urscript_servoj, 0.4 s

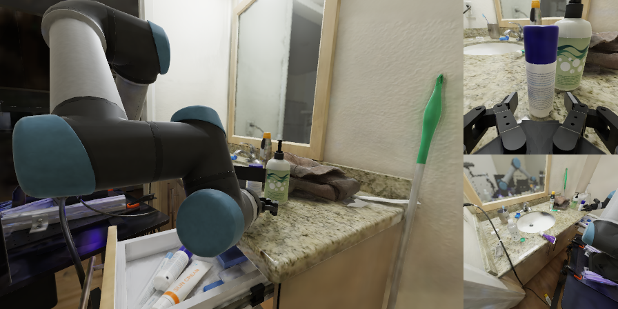R joints -282 -43 79 -64 -35 203, 605 220 27, -33 91 -26, 94 34 0, 67. Camera 846 -189 217, -61 78 -15, 79 62 4
servoj([-4.9146, -0.7492, 1.3851, -1.1145, -0.6039, 3.5418])
rq_move(53)

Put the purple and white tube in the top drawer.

servoj([-4.9779, -0.7825, 1.3006, -0.9540, -0.6599, 3.4343])
